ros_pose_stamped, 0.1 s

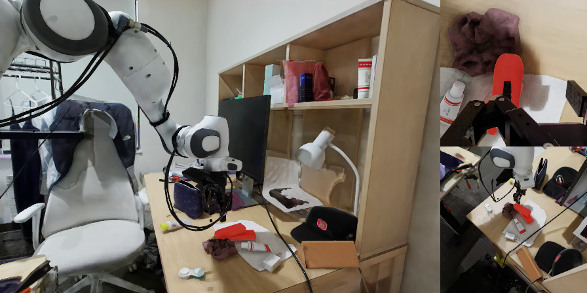R 632 86 79, 3 -3 -100, -3 100 -3, 63. Camera 240 -503 426, 55 82 -14, 83 -56 2
pose: {position: {x: 0.6319, y: 0.0858, z: 0.0788}, orientation: {x: -0.017, y: 1.000, z: -0.014, w: 0.014}}
gripper: {position: 0.0635}

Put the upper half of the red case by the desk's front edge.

pose: {position: {x: 0.6475, y: 0.0714, z: 0.0790}, orientation: {x: 0.000, y: 1.000, z: 0.000, w: 0.002}}
gripper: {position: 0.0639}
